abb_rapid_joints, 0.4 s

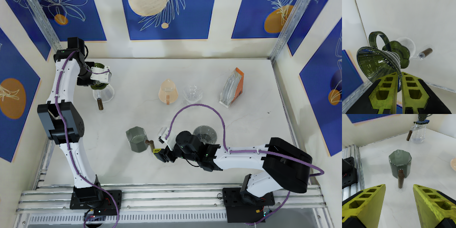R joints 63 81 32 21 1 4, 188 48 121, 41 77 -49, 86 -50 -6, 53. L joints 6 119 117 -66 2 98, 483 347 181, 36 0 -93, -93 4 -36, 4. Camera -170 3 967, 51 -1 -86, -2 -100 -1
T_ROB_R: MoveAbsJ [62.7,81.2,31.9,20.5,0.6,4.4], vmax, fine, tool0;
T_ROB_R: g_MoveTo 53.4;
T_ROB_L: MoveAbsJ [5.6,118.9,116.7,-66.4,1.6,98.3], vmax, fine, tool0;
T_ROB_L: g_MoveTo 4.4;

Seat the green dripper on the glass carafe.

T_ROB_R: g_MoveTo 54.2;
T_ROB_L: MoveAbsJ [5.6,117.5,113.9,-64.7,1.7,98.3], vmax, fine, tool0;
T_ROB_L: g_MoveTo 0.0;
